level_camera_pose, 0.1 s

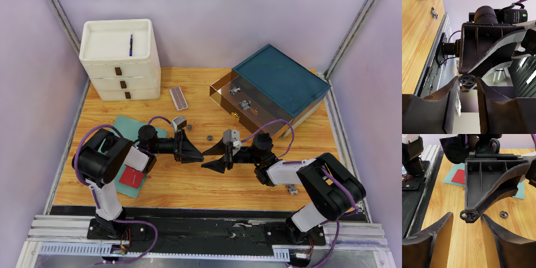R 6 805 374, -100 1 2, 2 0 100, 40. L -11 809 388, 100 0 -3, 0 -100 -1, 24. Camera 957, -1 86 51, 100 1 0
R502701343400501502502500600040 L497702347600500497500400499024

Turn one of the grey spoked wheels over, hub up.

R502701344400500503503500600040 L497702347600500497500400499018
